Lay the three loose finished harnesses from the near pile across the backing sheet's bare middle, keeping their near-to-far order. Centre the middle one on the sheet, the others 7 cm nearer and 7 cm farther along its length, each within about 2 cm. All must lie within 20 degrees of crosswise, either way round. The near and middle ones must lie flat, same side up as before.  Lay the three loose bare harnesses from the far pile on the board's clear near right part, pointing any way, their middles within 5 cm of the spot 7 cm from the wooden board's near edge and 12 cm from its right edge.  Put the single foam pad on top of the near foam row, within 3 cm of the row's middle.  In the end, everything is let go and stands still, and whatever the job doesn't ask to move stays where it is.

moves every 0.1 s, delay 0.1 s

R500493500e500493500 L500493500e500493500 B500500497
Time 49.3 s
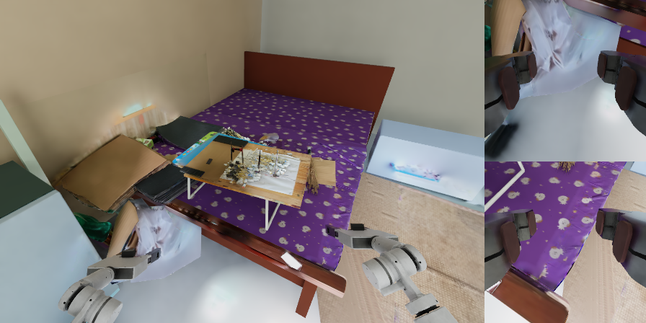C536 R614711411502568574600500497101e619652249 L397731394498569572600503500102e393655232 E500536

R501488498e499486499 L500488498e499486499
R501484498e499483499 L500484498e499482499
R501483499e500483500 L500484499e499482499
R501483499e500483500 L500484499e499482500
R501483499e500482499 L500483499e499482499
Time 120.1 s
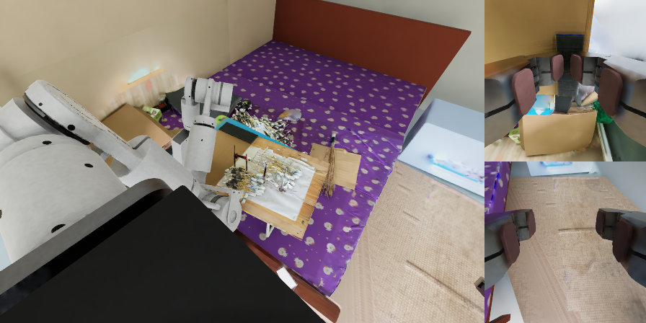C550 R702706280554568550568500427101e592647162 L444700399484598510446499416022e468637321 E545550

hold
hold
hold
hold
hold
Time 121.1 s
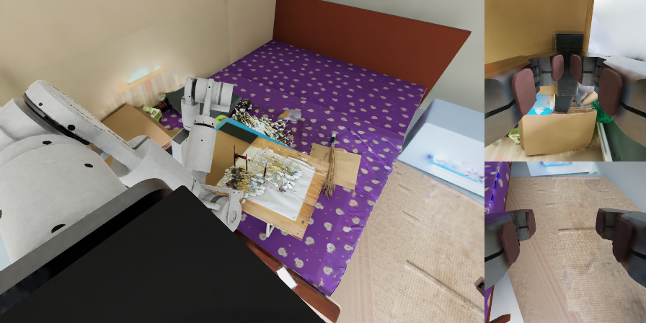C550 R702706280554568550568500427101e592647162 L443700399483598510446499416022e468637321 E545550

hold
hold
hold
hold
hold
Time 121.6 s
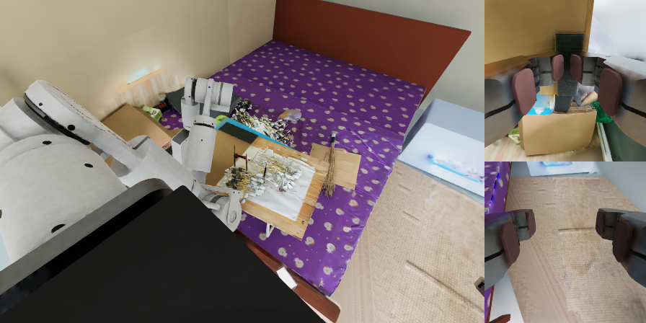C550 R702706280554568550568500427101e592647162 L443700399483598510446499416022e468637321 E545550

hold
hold
hold
hold
hold
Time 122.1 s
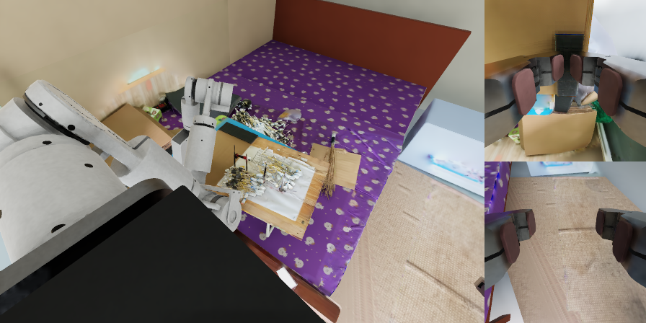C550 R702706280554568550568500427101e592647162 L443700399483598510446499416022e468637321 E545550

hold
hold
hold
hold
hold
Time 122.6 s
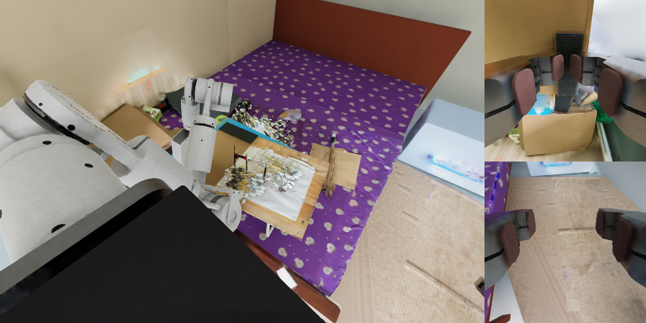C550 R702706280554568550568500427101e592647162 L443700399483598510446499416022e468637321 E545550

hold
hold
hold
hold
hold
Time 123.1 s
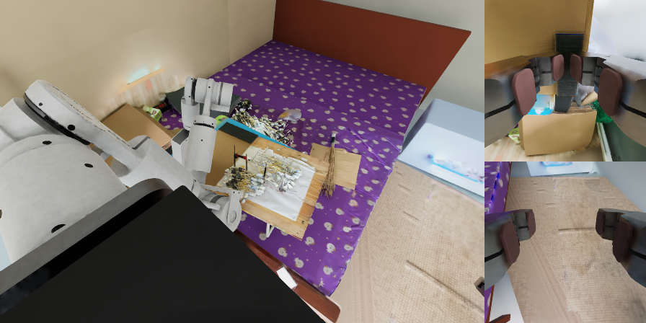C550 R702706280554568550568500427101e592647162 L443700399483598510446499416022e468637321 E545550

hold
hold
hold
hold
hold
